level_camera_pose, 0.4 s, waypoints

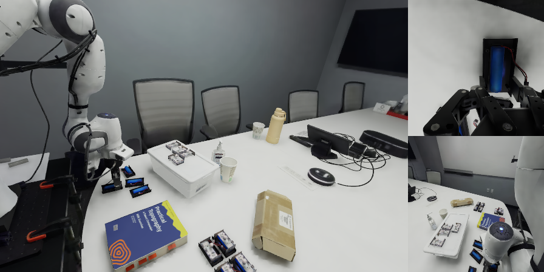R -352 645 723, 0 100 0, -46 0 89, 43. Camera 664, 4 45 89, 100 -8 0
R412661431500600500454500589043

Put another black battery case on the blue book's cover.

R418645426499600500453500589002
